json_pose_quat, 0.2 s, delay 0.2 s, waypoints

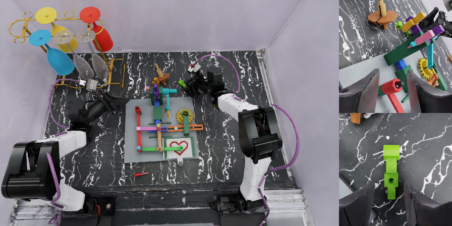R 531 -120 39, 59 62 -52, 73 -69 1, 42. L 425 175 129, 74 -66 -13, -44 -61 66, 40. Camera 73 -3 839, 37 -2 -93, -2 -100 1
{"right": {"position": [0.531, -0.120, 0.039], "rotation": [0.192, -0.800, -0.345, -0.452], "gripper": 0.042}, "left": {"position": [0.425, 0.175, 0.129], "rotation": [0.441, 0.751, -0.001, 0.491], "gripper": 0.040}}

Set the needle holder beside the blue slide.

{"right": {"position": [0.541, -0.115, 0.023], "rotation": [0.191, -0.803, -0.345, -0.448]}, "left": {"rotation": [0.440, 0.752, -0.001, 0.491]}}
